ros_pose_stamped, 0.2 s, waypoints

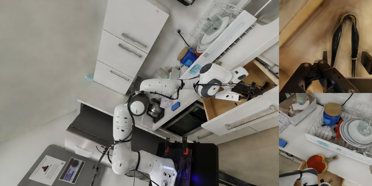R 498 -428 -142, 1 0 -100, 49 87 0, 62. Camera -13 -764 542, 50 85 -15, 31 -34 -89
pose: {position: {x: 0.4976, y: -0.4285, z: -0.1420}, orientation: {x: 0.251, y: 0.968, z: 0.001, w: 0.005}}
gripper: {position: 0.0622}

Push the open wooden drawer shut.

pose: {position: {x: 0.4969, y: -0.4282, z: -0.1297}, orientation: {x: 0.251, y: 0.968, z: -0.001, w: 0.003}}
gripper: {position: 0.0620}
